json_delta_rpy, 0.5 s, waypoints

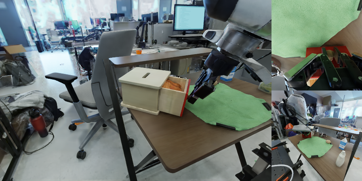R 559 141 50, 27 28 -92, -71 71 1, 23. Camera 265 454 281, 84 -31 -46, -36 -93 -2

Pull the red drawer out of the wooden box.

{"arm": {"position": {"x": -20.5, "y": -16.9, "z": 7.8}, "rotation": {"roll": -0.9, "pitch": 0.0, "yaw": 0.2}, "grip": 0.00}}
